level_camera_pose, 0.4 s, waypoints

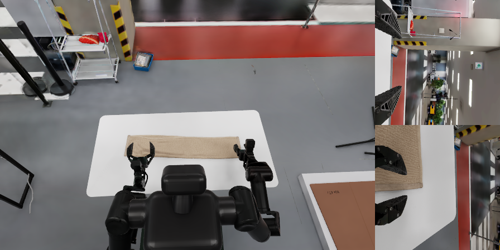R 380 1318 701, 1 58 81, 100 1 -2, 47. L -243 1147 639, -6 -7 100, 100 -4 5, 95. Camera 1374, 2 84 54, 100 -2 0
R595830425501558581600501498047 L439787410494493600600496505095

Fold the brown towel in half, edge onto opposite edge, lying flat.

R596836427502562578600500498045
